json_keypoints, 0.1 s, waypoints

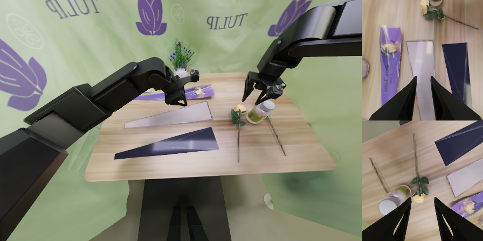R 477 -257 143, -24 9 -97, 34 94 1, 47. L 503 -2 111, 4 -52 -85, -100 -8 1, 29. Base. Camera 218 19 465, 48 -2 -88, -2 -100 1
{"right": {"points": [505.0, -267.4, 259.1, 465.2, -288.0, 142.8, 487.8, -225.0, 143.2]}, "left": {"points": [498.5, 60.7, 213.4, 478.8, -4.1, 111.4, 527.8, 0.0, 111.2]}, "base": [0.0, 0.0, 0.000]}

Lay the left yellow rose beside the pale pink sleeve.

{"right": {"points": [507.6, -267.8, 256.7, 469.0, -292.3, 139.4, 494.2, -220.3, 140.9]}, "left": {"points": [498.7, 61.4, 213.2, 478.3, -4.0, 111.5, 528.2, -0.1, 111.4]}}
